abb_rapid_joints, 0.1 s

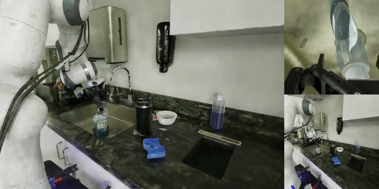R joints 5 22 29 -121 -41 141 90, 523 295 44, 23 -14 -96, 47 88 -2, 88. Camera -90 -461 401, 79 55 -27, 57 -82 -2
MoveAbsJ [4.7,22.2,29.0,-120.7,-41.3,140.9,90.3], vmax, fine, tool0;
g_MoveTo 87.6;

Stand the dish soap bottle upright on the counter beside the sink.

MoveAbsJ [4.4,21.9,29.4,-120.9,-40.5,140.8,89.5], vmax, fine, tool0;
